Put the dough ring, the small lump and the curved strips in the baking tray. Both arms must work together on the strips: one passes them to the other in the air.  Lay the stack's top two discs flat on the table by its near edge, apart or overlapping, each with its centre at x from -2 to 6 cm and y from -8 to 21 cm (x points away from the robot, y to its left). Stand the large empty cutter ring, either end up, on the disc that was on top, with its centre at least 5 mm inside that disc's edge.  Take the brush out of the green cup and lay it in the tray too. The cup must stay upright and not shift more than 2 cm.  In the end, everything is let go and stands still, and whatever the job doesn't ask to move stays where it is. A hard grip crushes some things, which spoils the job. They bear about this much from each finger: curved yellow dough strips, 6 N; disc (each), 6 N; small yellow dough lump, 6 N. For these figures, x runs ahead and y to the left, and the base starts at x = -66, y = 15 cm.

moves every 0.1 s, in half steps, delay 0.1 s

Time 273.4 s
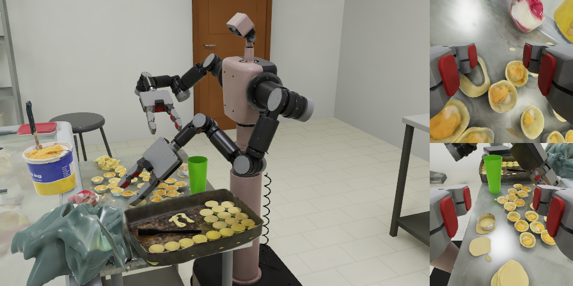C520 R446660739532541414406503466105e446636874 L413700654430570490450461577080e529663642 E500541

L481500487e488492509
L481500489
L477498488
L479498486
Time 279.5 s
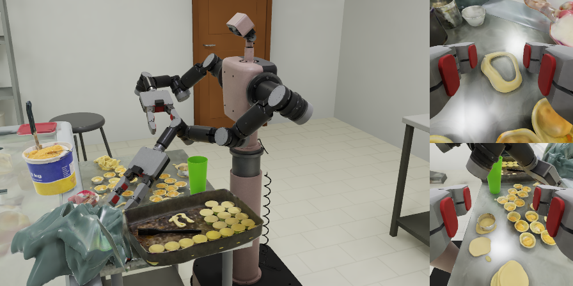C520 R447660738532541414406503466105e446636873 L408705639450560437423504564080e511646672 E500541

L502504501
L500504500
L500500500
L500500500
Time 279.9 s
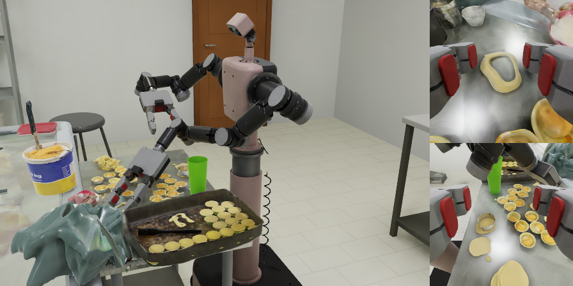C520 R447660738532541414406503466105e446636873 L408705639450560437423503564080e511646672 E500541

hold
hold
L502502501500500500495
L502504501500500500495
L502504501500500500496
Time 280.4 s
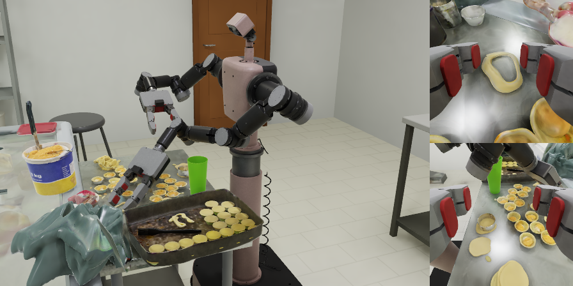C520 R447660738532541414406503466105e446636873 L408705639450560437423503564071e511646672 E500541

L502502501500500500493
L502502501501500498493
L500502500501500498493
hold
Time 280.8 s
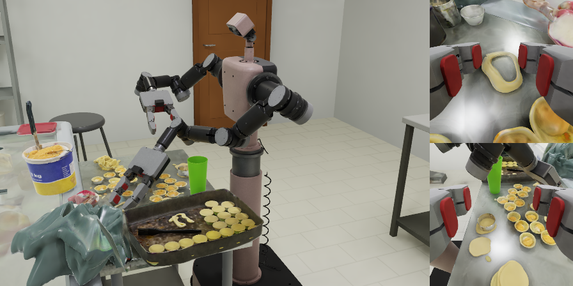C520 R447660738532541414406503466105e446636873 L408705639450560438423503564058e511646672 E500541

L500500500500500500506e506506508
Le506506508
L502504501
L500484500
